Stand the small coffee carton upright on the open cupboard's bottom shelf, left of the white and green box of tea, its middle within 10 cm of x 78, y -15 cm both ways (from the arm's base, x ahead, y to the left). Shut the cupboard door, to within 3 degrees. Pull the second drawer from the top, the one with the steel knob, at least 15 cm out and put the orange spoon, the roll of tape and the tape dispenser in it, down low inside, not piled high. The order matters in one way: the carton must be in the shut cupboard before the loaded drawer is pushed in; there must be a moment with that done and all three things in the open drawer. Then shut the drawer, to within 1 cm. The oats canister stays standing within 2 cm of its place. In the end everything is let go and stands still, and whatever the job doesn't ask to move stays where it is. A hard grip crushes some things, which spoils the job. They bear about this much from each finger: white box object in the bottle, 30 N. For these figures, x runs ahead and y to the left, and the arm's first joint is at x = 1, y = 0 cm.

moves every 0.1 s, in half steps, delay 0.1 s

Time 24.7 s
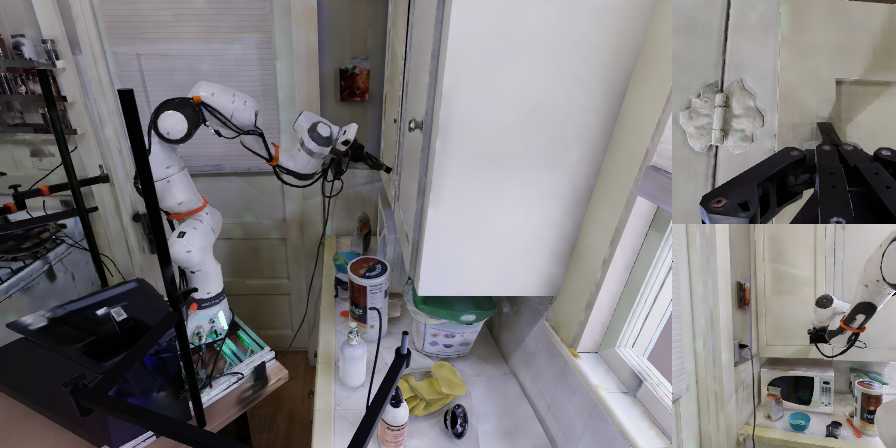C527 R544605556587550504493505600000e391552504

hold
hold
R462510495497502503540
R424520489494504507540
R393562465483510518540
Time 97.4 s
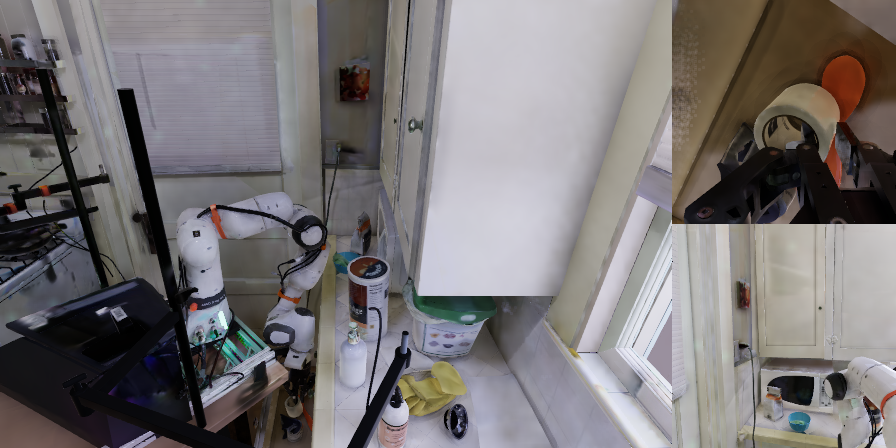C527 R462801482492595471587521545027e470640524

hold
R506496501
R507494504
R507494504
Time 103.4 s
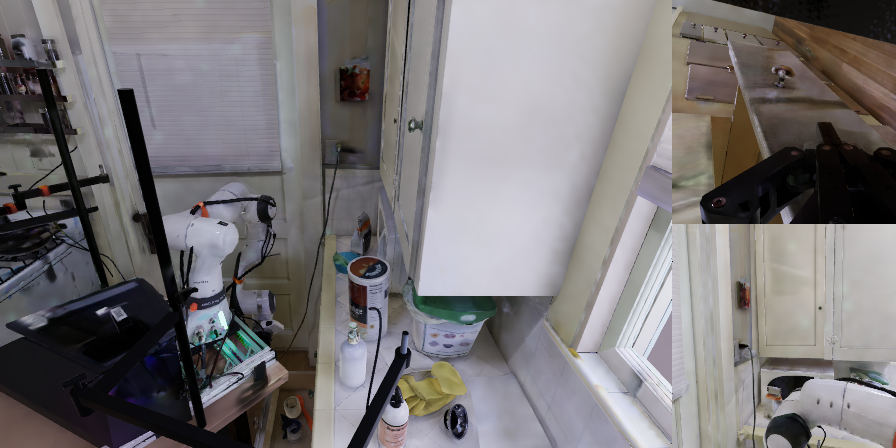C527 R427788496511531406477593528000e414648572

R497498503
R499496504
R500496502
R500496502
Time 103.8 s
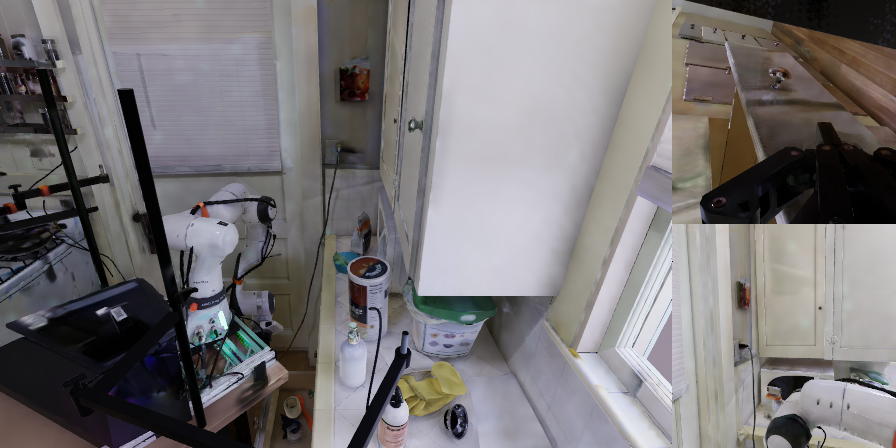C527 R427788496511532406477593529000e414648572

R500494502
R500494502
R500494502
R500494502
R500496502
R500496500
R500496498
R500496498
R500496498
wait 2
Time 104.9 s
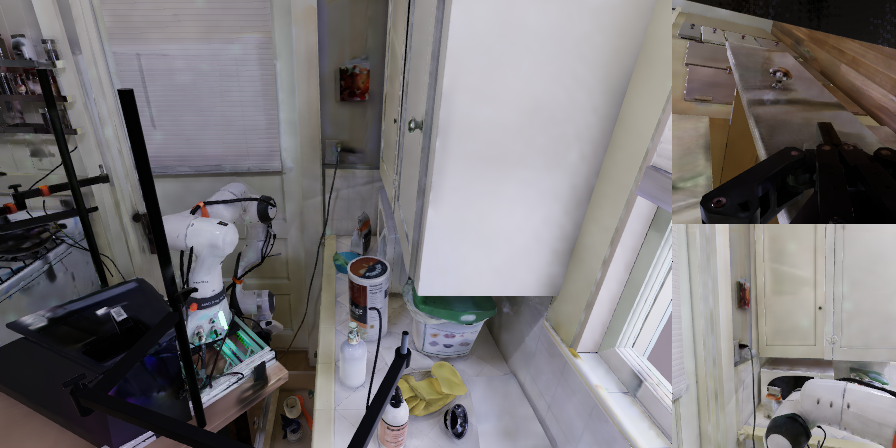C527 R427788496511532406477593529000e414648572

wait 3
R506502500
R511502499
R523502500
R531502500
R543502501502496500500
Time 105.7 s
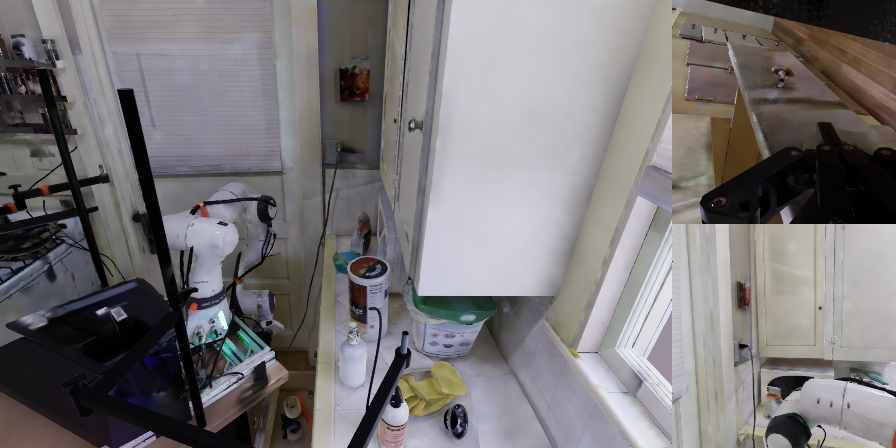C527 R428787496511531406477593528000e415647572

R551504501
R566506500504490501500
R577508499506486501500
R601508499511478499500
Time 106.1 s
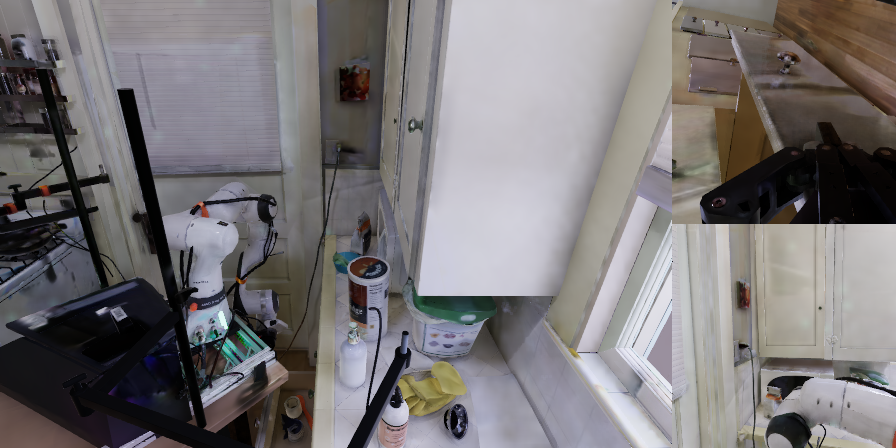C527 R433787496514532406478593528000e415647572

R622508498511470497500
R637504498514466495500
R643502499512462493500e481510503
R643502497513462491500e479518503
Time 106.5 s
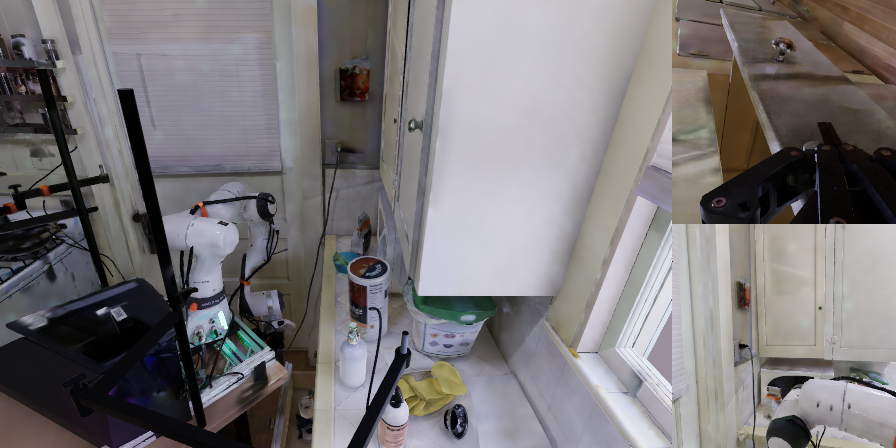C527 R447787495525537410476592531000e415647572

R643504497513462489500
R637506496511464488500
R633506497511464488500
R616506497507470489500
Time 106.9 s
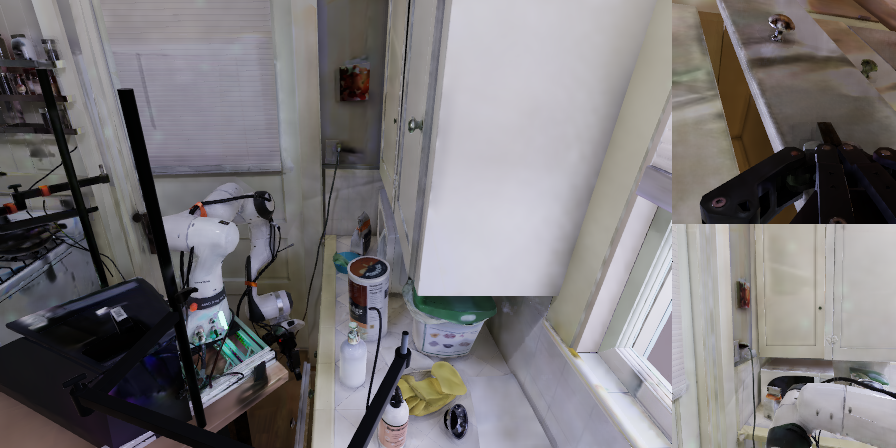C527 R465787495540542419474590534000e413648573

R604506497504474491500e494540492
R585506499501482494500e513530491
R574510502503488497500
R561514503503494497500
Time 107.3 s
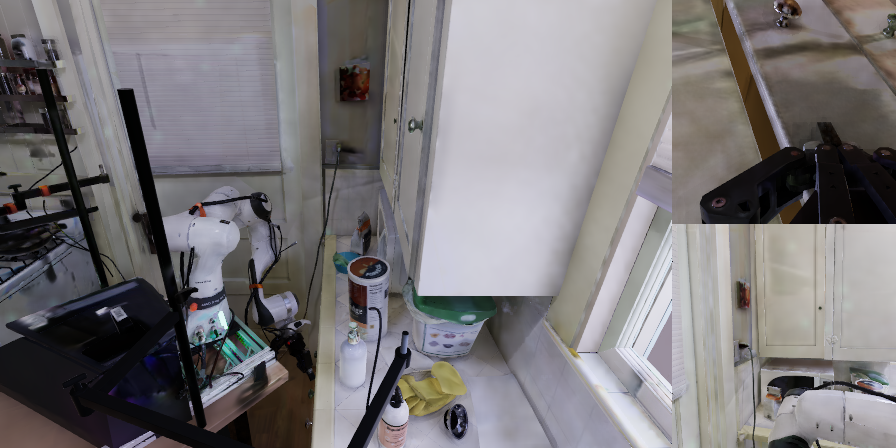C527 R477785494550543425473590533000e411651572

R553518503
R543520503e532516488
R534520503e530516489
R530520504
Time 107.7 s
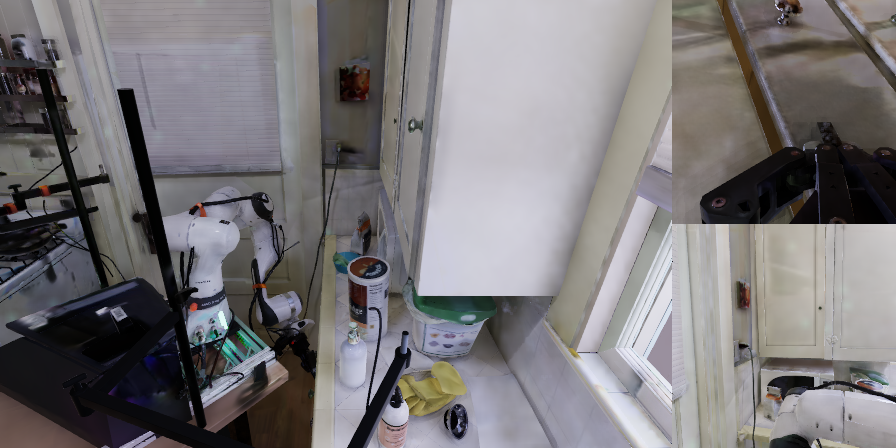C527 R480785494550543425474590534000e412651572

R530518504
R530516505
R530514505
R530512505
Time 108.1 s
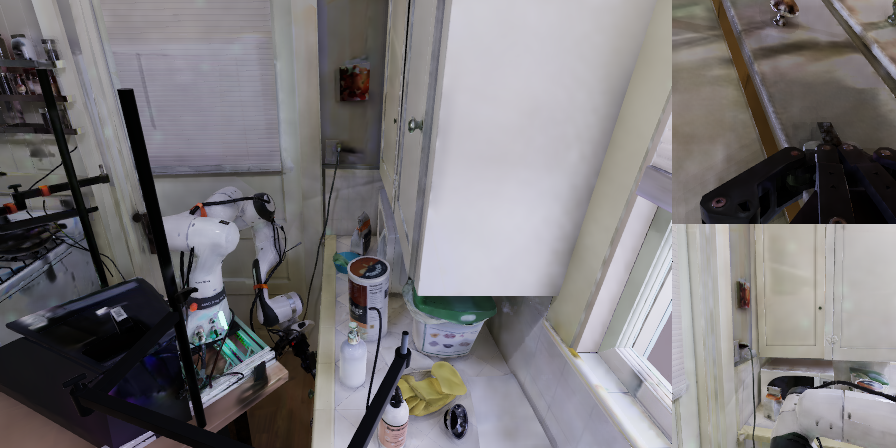C527 R480787494550544425473590535000e414651572

R530508505
R530506505497496497500
R530506505497494497500
R530504505497494497500
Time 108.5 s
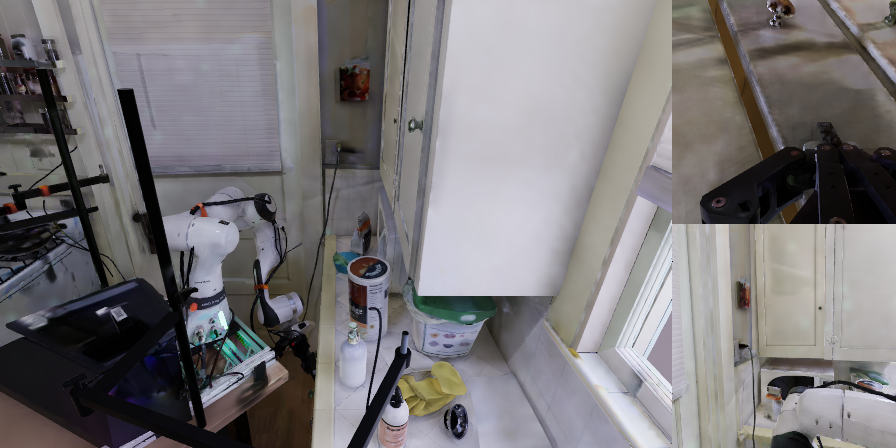C527 R480787494549544425473590535000e415651571

R530504505497494497500
R530502505497496497500
R530502505497496495500
R530502505497496495500
R515496512497496495500
R499490518
R470476538
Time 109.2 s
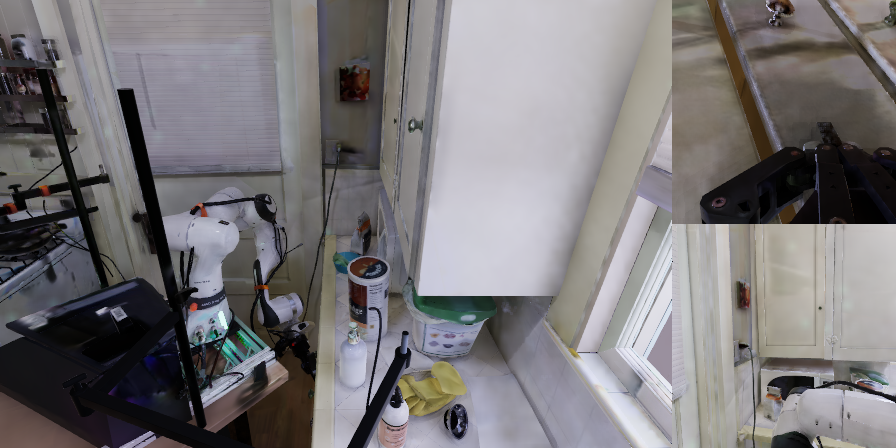C527 R480787494550544425473590535000e414651571

R439462555
R419432583e456402526
R403408599e452368527
R401382605
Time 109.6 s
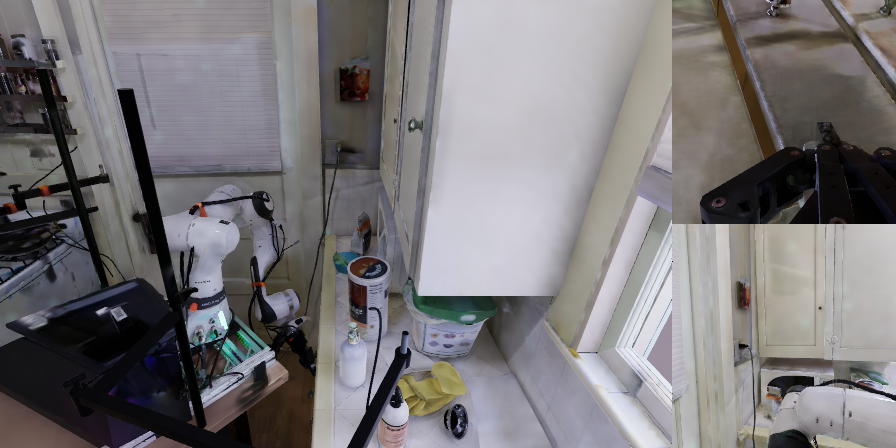C527 R476784504553542427474591534000e411645573

R405366608
R415378582499506506540
R422398555498508508540
R433430518496508509540
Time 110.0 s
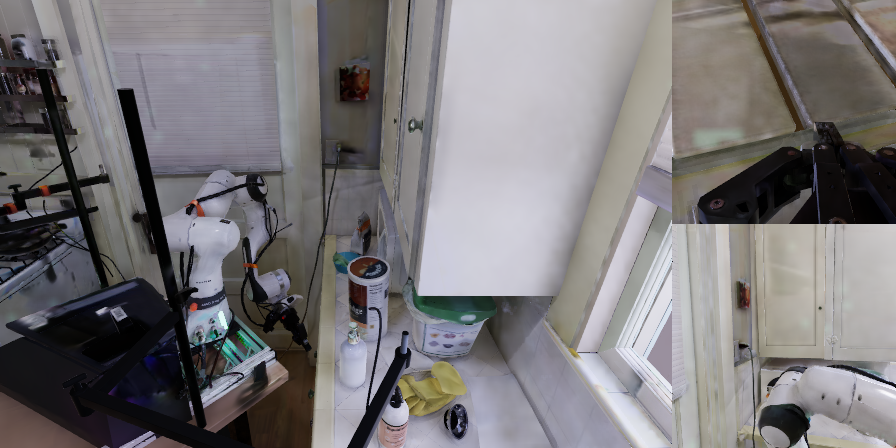C527 R470772520556542428476591535008e407630575

R444456494494506509540
R449474481494506509540
R452484478494506509540
R455486480494504509540
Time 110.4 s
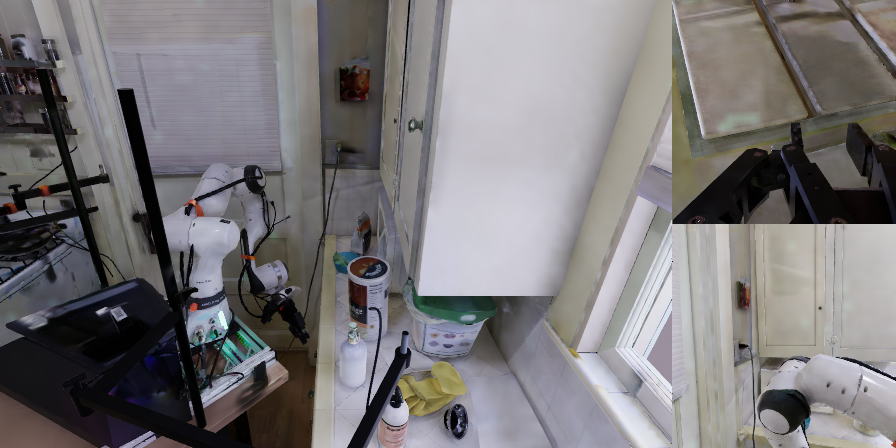C527 R468766523555543428476590536043e407623575

R456486485494504509540
R463486491496504507531
R474486496497502503523
R487488501498500501514
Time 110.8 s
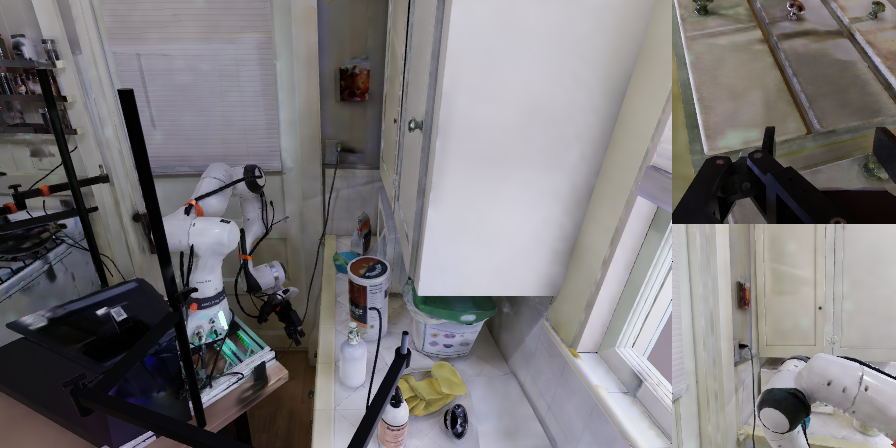C527 R464766520552543426474590534079e406622575

R498492501500500500505
hold
R504502499
R507504498
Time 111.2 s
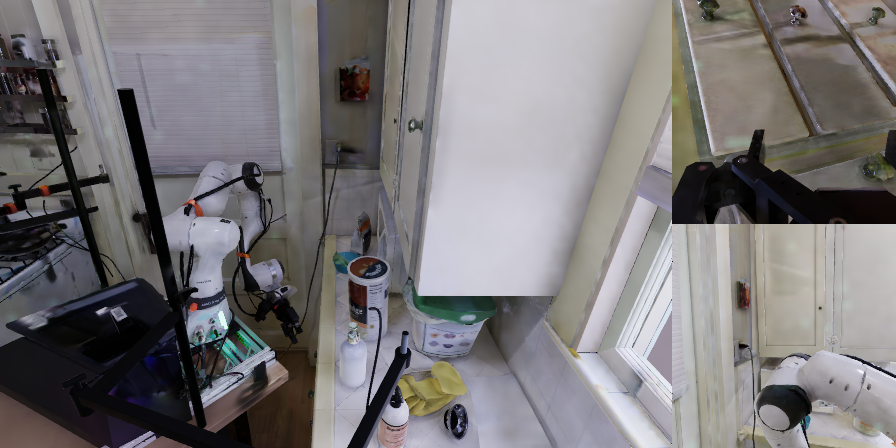C527 R462764521552543426473590534088e405620574

R506504500
R506504500
R504506499
R504506499
R502506500
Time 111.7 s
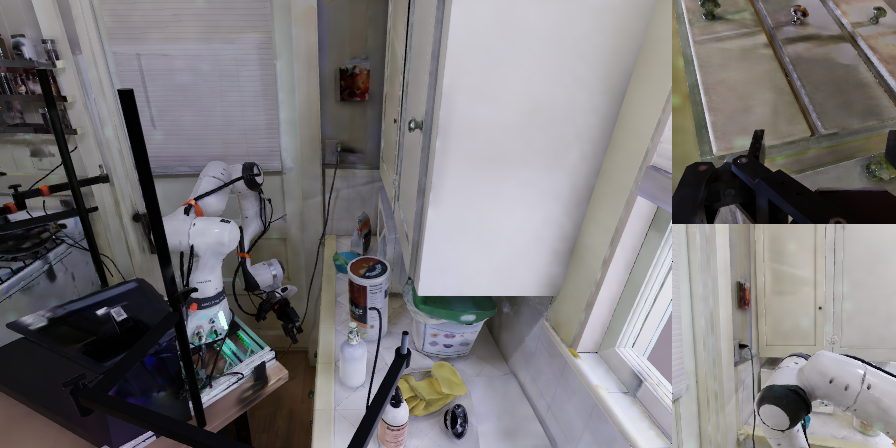C527 R463764520551543426474590534088e405620574

R502506500
R502506500
R502506500
R502506500
R502506500
R502506500
R502506500
R500506502
R500506502
R500504502
hold
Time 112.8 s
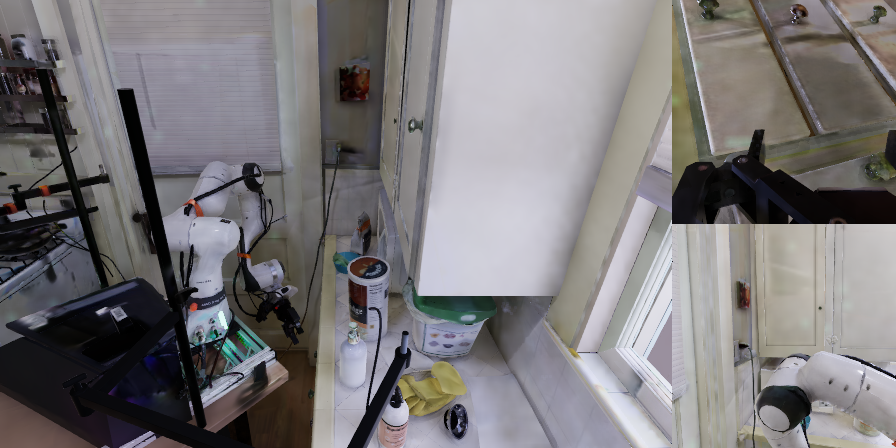C527 R463764520551543426474590534088e405620575

done
